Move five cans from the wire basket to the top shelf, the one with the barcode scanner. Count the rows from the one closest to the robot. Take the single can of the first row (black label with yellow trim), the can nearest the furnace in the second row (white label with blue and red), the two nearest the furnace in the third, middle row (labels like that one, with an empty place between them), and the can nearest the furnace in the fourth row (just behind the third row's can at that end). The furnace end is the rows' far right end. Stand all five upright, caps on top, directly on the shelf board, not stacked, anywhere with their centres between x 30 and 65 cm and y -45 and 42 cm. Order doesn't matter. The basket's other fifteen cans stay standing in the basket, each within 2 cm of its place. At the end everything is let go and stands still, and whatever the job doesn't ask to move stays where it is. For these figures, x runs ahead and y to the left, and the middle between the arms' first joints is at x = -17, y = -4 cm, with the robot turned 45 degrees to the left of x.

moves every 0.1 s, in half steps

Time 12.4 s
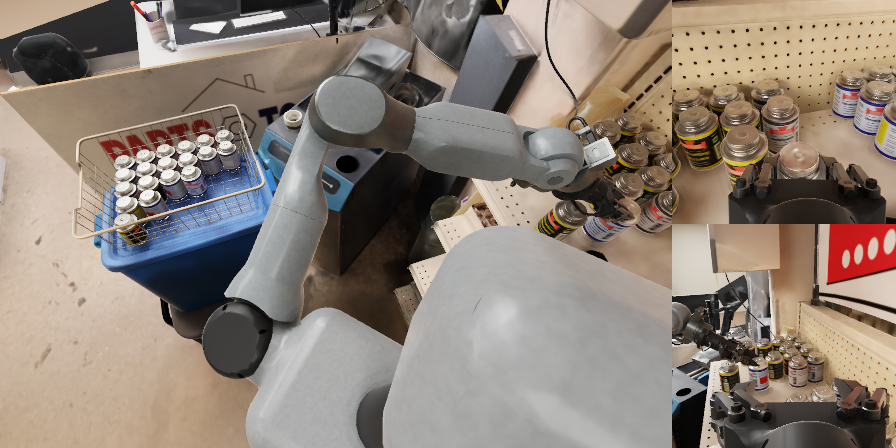C561 R674605244503527596600501496090e599628144 L651650341585552500499501400044e501594350

L502514499
L501514497e501522509
L501508497e499522510
hold
L499496503
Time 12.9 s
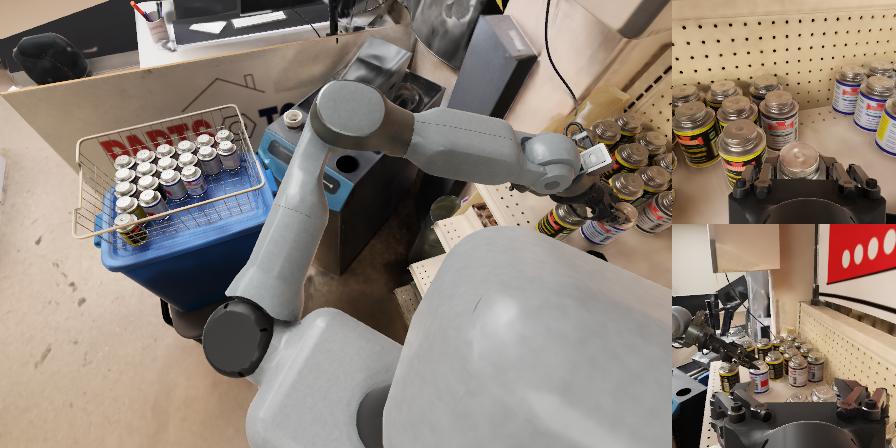C561 R674605244503527596600501496090e599628144 L652653341585552500499501400044e501597351

hold
hold
hold
hold
hold
L500500500500500500514
